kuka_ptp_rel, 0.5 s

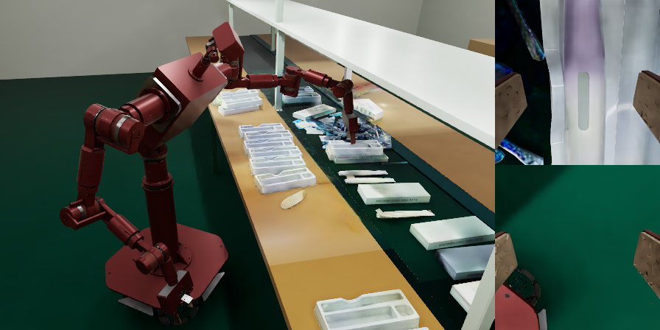R joints 118 -77 -86 -76 18 54 -9, 380 -401 -287, 22 2 -98, -1 -100 -2, 74. L joints -35 45 5 -56 -84 72 -39, 756 621 73, 18 9 -98, 44 -90 0, 66. Base. Head 52 65. Camera 1000 -1186 854, -37 80 -47, 91 42 0

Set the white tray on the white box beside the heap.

L: PTP_REL {A1 -3.06, A2 -0.65, A3 -0.61, A4 -1.30, A5 -0.07, A6 3.52, A7 -0.05}
